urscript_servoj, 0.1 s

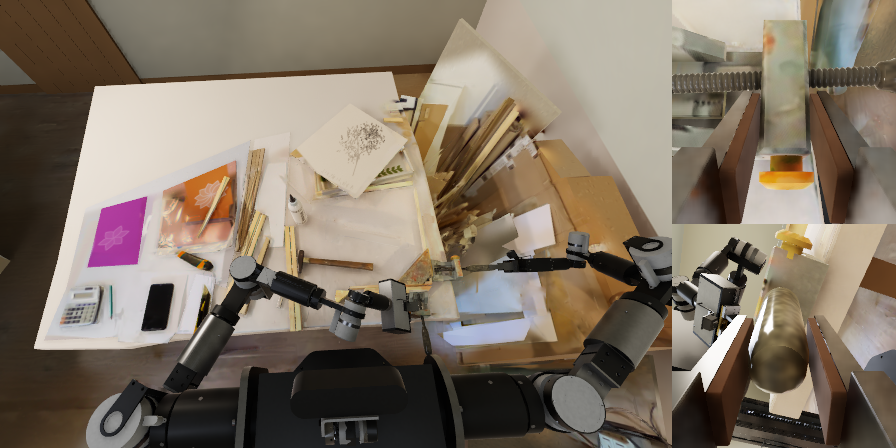R joints 0 38 -61 -63 32 -94 111, 380 -522 32, 1 100 -1, 30 -1 -95, 22. L joints 9 116 -3 -91 -65 60 -28, 240 -235 49, -2 -65 -76, -100 4 0, 19. Camera 61 6 1038, 46 -1 -89, -5 -100 -2
servoj([-0.0078, 0.6598, -1.0586, -1.1027, 0.5657, -1.6485, 1.9317]) # right
rq_move(181) # right
servoj([0.1512, 2.0218, -0.0476, -1.5821, -1.1291, 1.0406, -0.4833]) # left
rq_move(188) # left

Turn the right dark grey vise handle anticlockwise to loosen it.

servoj([-0.0299, 0.6095, -0.9571, -1.1154, 0.4911, -1.6249, 1.4809]) # right
rq_move(217) # right
servoj([0.1512, 2.0217, -0.0476, -1.5822, -1.1292, 1.0406, -0.4841]) # left
rq_move(231) # left
